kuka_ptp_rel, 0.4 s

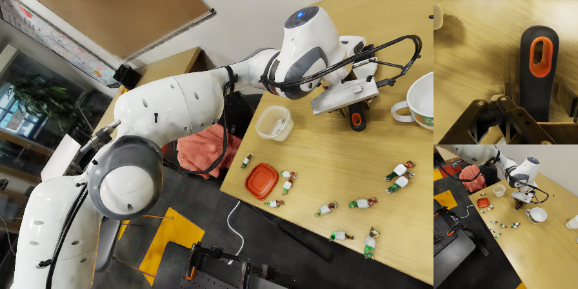R joints -15 68 -15 -64 18 131 -45, 680 -311 11, -1 1 -100, -19 98 1, 56. Camera 239 -514 631, 37 72 -59, 26 -69 -67

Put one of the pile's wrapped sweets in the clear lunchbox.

PTP_REL {A1 1.97, A2 -8.03, A3 -2.28, A4 -7.37, A5 0.79, A6 -1.10, A7 5.61}
GRIP(46.0)
